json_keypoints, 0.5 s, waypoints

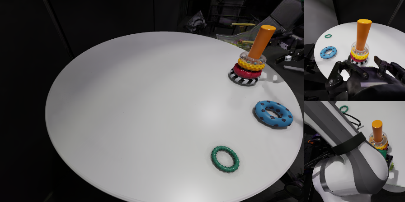R 552 -59 89, 20 84 -50, 97 -24 -1, 88. Camera 282 515 359, 63 -28 -72, -42 -91 -1
{"arm": {"points": [527.8, -160.1, 148.9, 499.6, -46.1, 89.5, 604.5, -71.7, 88.8]}}

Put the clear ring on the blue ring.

{"arm": {"points": [537.4, -102.9, 148.2, 510.1, 10.9, 88.0, 614.9, -15.5, 87.5]}}
